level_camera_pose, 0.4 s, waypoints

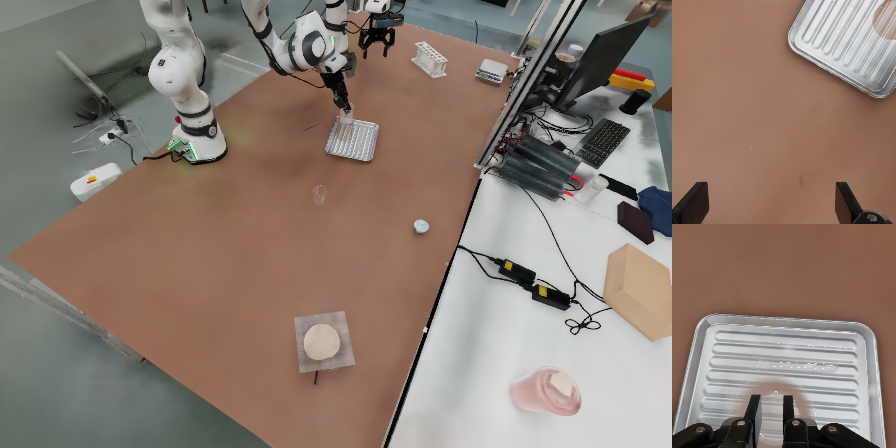R 93 708 1084, 47 88 -8, -13 -2 -99, 20. L 206 620 1332, 3 99 -10, -95 0 -31, 87. Camera 853, 6 81 59, 100 -7 0
R523677521547588492487498401020 L552655583503599490405500469087

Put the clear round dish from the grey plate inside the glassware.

R524686521548587492487498401032 L552655583503599490405500469088
